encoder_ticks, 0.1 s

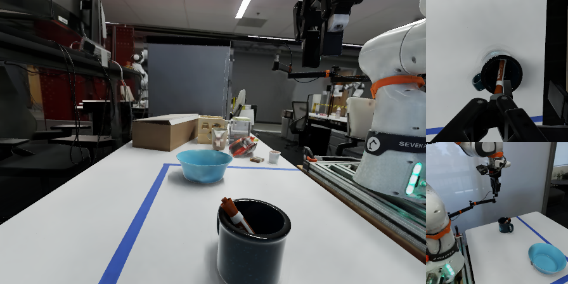R joints 10 -28 16 -147 16 121 20, 348 202 317, -2 12 -99, 9 99 12, 44. Camera 500 466 258, -9 -97 -22, -100 8 6
2160,1727,2229,372,2227,3428,2279,44

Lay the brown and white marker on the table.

2077,1848,2346,339,2113,3630,2513,25
